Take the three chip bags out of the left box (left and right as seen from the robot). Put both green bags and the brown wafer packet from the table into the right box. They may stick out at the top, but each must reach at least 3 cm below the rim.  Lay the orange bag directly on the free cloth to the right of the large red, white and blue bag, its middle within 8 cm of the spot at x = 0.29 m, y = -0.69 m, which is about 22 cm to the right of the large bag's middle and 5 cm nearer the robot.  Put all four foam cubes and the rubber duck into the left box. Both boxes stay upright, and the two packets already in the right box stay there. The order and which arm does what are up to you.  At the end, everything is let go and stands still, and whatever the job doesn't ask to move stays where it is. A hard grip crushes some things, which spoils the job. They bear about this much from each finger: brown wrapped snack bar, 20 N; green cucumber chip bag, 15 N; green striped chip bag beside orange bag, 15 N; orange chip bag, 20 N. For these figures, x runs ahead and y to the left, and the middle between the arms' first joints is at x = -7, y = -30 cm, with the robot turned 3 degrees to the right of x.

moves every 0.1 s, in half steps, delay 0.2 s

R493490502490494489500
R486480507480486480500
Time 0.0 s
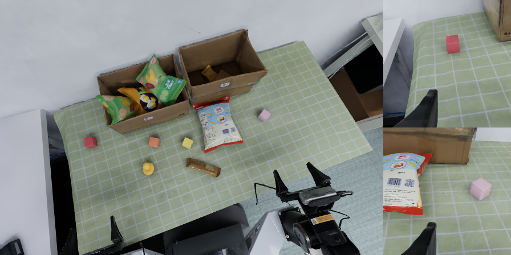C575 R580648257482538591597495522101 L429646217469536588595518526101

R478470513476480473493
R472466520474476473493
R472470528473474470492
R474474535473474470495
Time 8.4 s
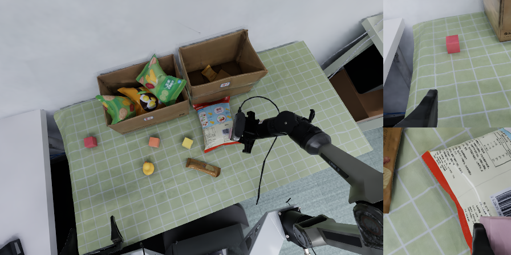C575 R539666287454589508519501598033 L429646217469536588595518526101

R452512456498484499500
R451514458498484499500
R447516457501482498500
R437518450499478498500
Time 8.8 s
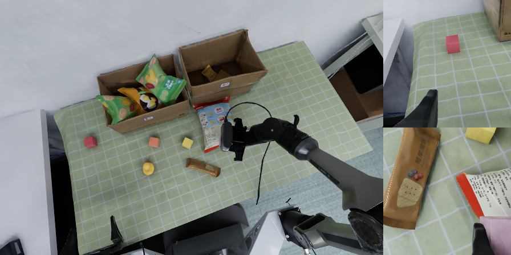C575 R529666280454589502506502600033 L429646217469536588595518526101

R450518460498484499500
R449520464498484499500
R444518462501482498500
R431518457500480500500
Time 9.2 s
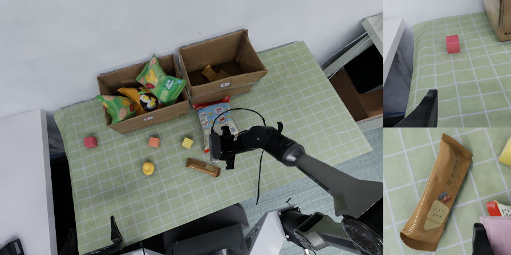C575 R520667272454589496494502600033 L429646217469536588595518526101

R445516465498484499500
R447518465499484498500
R442518462499482498500
R433518456501478498500
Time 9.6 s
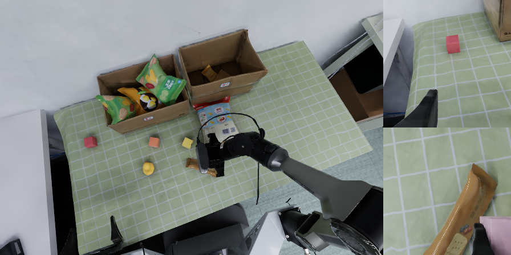C575 R510668265455589491482501598033 L429646217469536588595518526101

R449518464501484498500
R450518462499482498500
R445518459499480498500
R436520454499478498500
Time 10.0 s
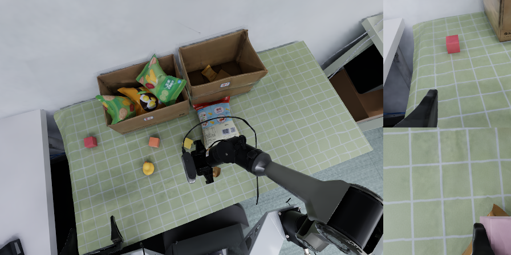C575 R500669259456589486471501596033 L429646217469536588595518526101

R452518461499482498500
R453526459497482497500
R448532455497480497500
R443536456499478498500
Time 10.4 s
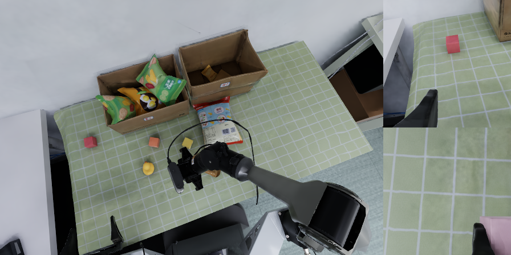C575 R490671252457589482460500592033 L429646217469536588595518526101

R456530462499482498500
R475542477499490496500
R491550487499494496500
R497554495
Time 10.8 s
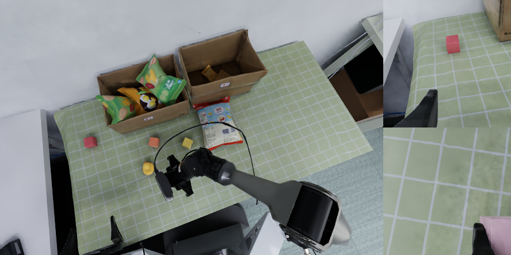C575 R482674246460589477451501587033 L429646217469536588595518526101

R497550497
R496542499
R497538497
R499534496
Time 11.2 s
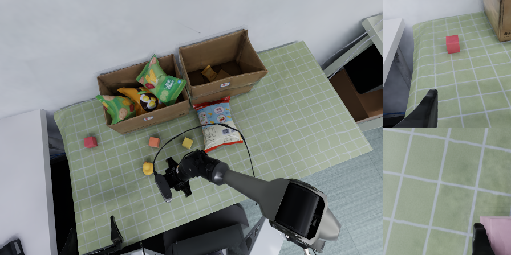C575 R481680245462589475449502586033 L429646217469536588595518526101

R501534496
R502536494498498499500
R503536495
R503532495
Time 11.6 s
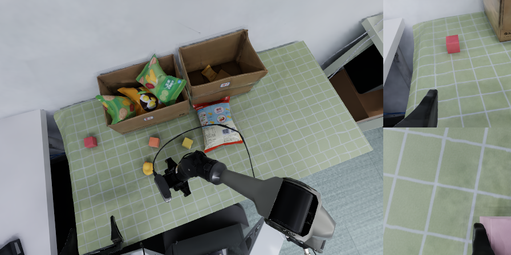C575 R480683245461589476449501586033 L429646217469536588595518526101

R505526497499500498536
R507520498499502498536
R507518498499502498524
R507518498499502498505
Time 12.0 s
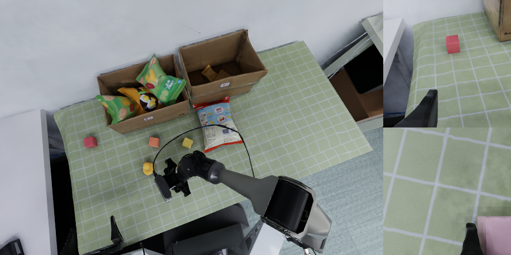C575 R480685244461589475448501585054 L429646217469536588595518526101

R507518498
R505516497
R504510499
R502504501
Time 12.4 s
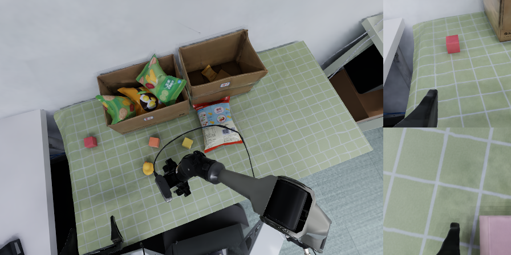C575 R480687244461589475448502586067 L429646217469536588595518526101

hold
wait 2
R504452501501502498500
R505404503503504497500
R521394514507520489500
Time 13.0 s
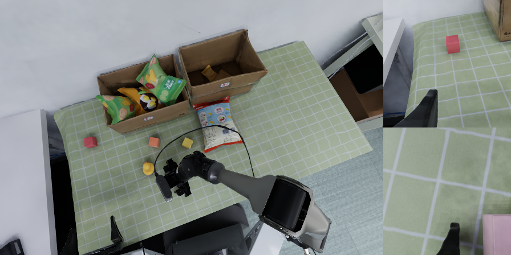C575 R481687244462589475449503586067 L429646217469536588595518526101

R532404521510530484500
R542438528511540480500
R551462528510544476500
R555478527510544476500
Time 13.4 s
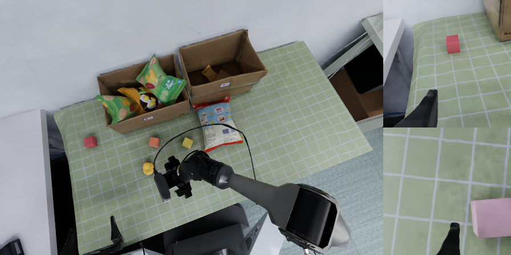C575 R484674247465592482459502591067 L429646217469536588595518526101

R555484527510544476500
R554484529512544476500
R554482529512546476500
R554482529513546474505
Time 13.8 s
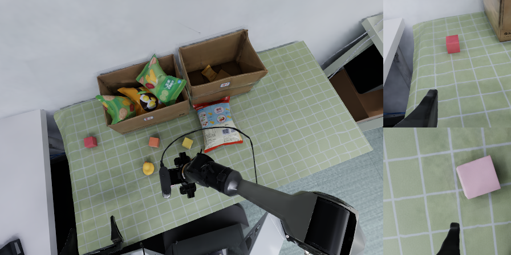C575 R492671251475597495482501598067 L429646217469536588595518526101

R554482529513546474505
R551482528514542477500
R542478528513536483500
R533476525512530487500
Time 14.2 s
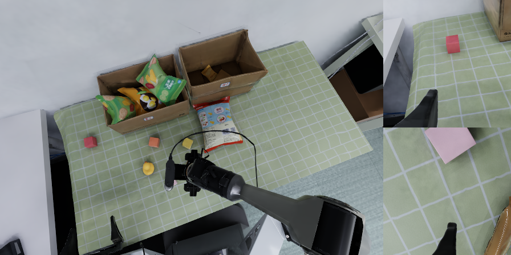C575 R501670255490599505507496600071 L429646217469536588595518526101

R518478519510520492500
R514478518510516494500
R512480518507516496500
R512480516507516496500
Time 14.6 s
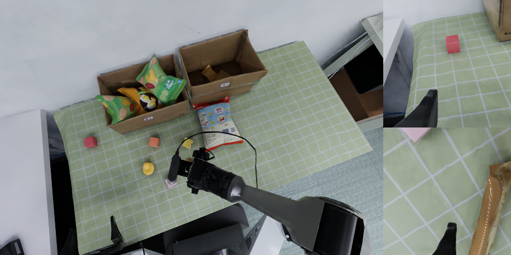C575 R506670257500599510521490597072 L429646217469536588595518526101

R512480516508516494500
R514480518508516494500
R514482518508516494500
R509484515507510496500
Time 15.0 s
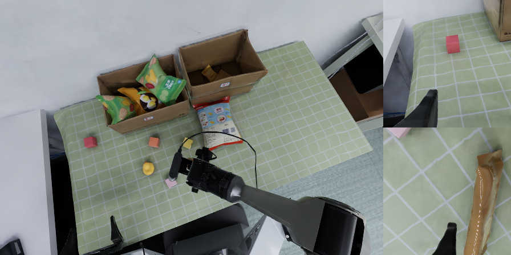C575 R508669258505599512528487595072 L429646217469536588595518526101

R505486512507506498500
R501488511
R500488508
R500488508
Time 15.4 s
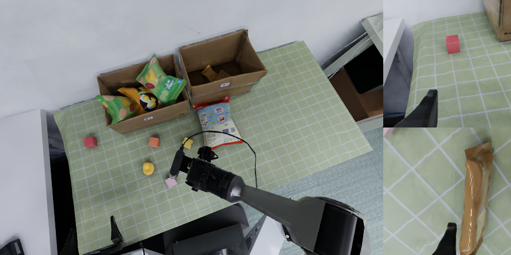C575 R510668259508599514532485593072 L429646217469536588595518526101

R498490508
R498490506
R499492504
R499494502
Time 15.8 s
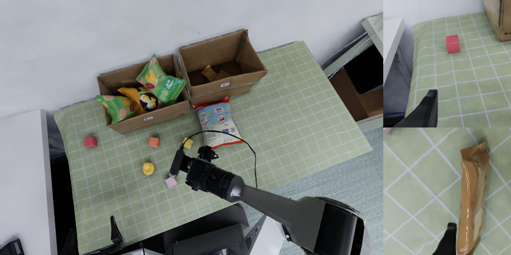C575 R510667260508599515533483593072 L429646217469536588595518526101

R498496501
hold
hold
hold
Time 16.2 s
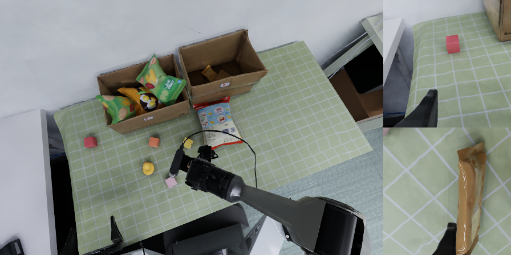C575 R510667260508598515533483593072 L429646217469536588595518526101

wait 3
R490528497
R482556497
R476576498
R482564497
R489560501498500499495
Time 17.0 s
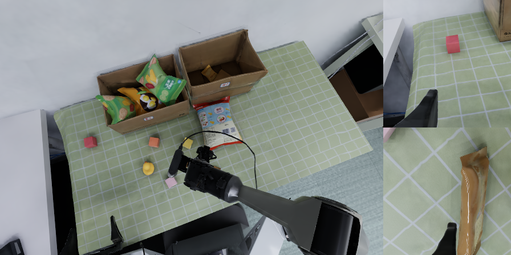C575 R508670260508598516533482593072 L429646217469536588595518526101

R493554502498500499495
R495556505499500498495
R497554503
R499546504
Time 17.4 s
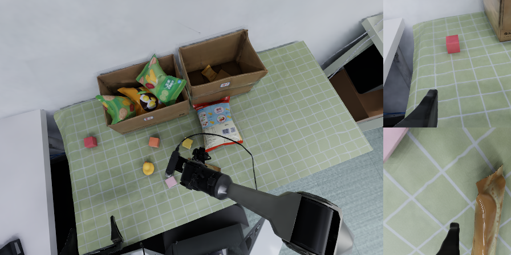C575 R505678261507598516533483593067 L429646217469536588595518526101

R497540503
R497534503
R497532503
R497526503
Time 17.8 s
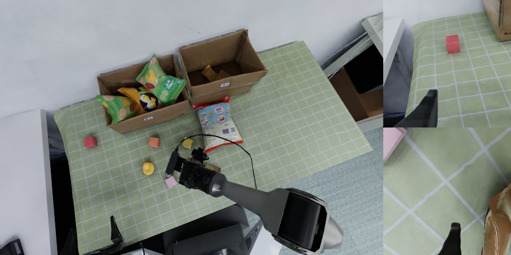C575 R505683261508598516533483593066 L429646217469536588595518526101

R499520502500500500495
R499516502500500500495
R499514502500500500492
R502514501498500499492
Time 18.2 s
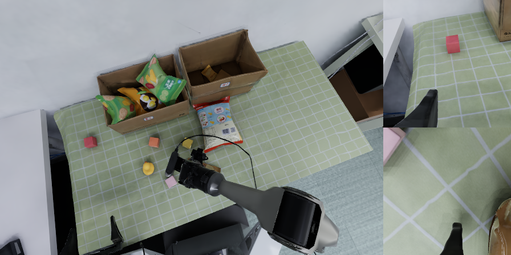C575 R504685261508598516533482593063 L429646217469536588595518526101

R502516501498500499492
R502514501498500499492
R502510501498500499492
R504506501498500499492
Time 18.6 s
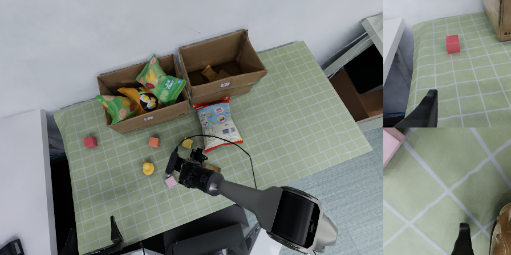C575 R504686261508598516533482593052 L429646217469536588595518526101

R504504499500500500492
R502502499500500500492
R503502497500500500492
R501502498500500500492
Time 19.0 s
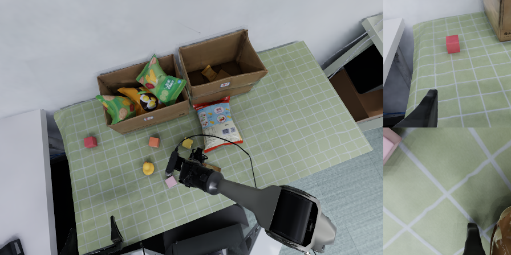C575 R504687262508598516533483593040 L429646217469536588595518526101

R501502498500500500492
R501500498500500500492
R501500498500500500492
R501502498500500500492
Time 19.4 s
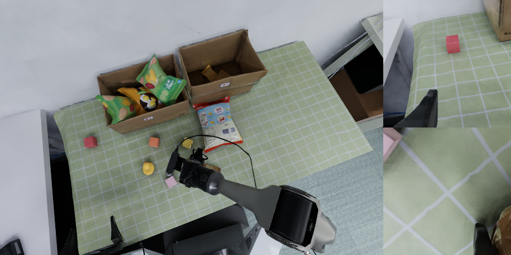C575 R504687261508598516533483593029 L429646217469536588595518526101

R500502500500500500492
R500502500500500500492
R501502498501500498492
R501500498501500498492
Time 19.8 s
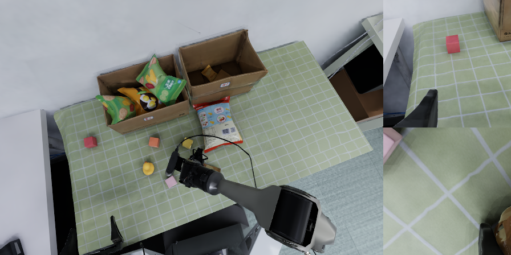C575 R504687261508598516533483593023 L429646217469536588595518526101

R501500498498500499492
R502498501498500499506
hold
hold
